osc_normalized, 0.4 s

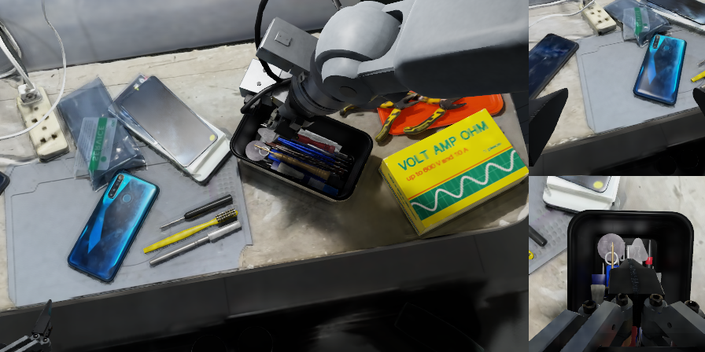R 500 -18 86, 19 28 -94, 84 -54 1, 2. L 298 340 148, 79 -20 -58, -25 -97 -1, 98. Camera 117 55 956, 33 -6 -94, -17 -99 0

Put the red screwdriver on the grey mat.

[-0.023, 0.052, -0.001, -0.003, -0.003, 0.087, 1.00, 0.000, 0.000, 0.000, 0.000, 0.000, 0.000, -1.00]
